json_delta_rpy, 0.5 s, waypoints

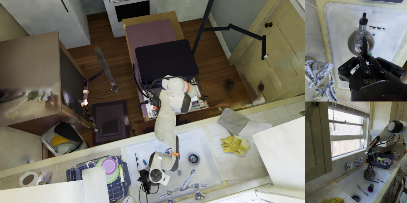R 537 -277 122, 0 1 -100, -99 -10 -1, 19. Camera 508 -296 1552, -35 7 -93, 20 98 0

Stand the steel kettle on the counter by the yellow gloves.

{"arm": {"position": {"x": -82.8, "y": 188.8, "z": 75.2}, "rotation": {"roll": -0.7, "pitch": 0.3, "yaw": -1.1}, "grip": 0.00}}
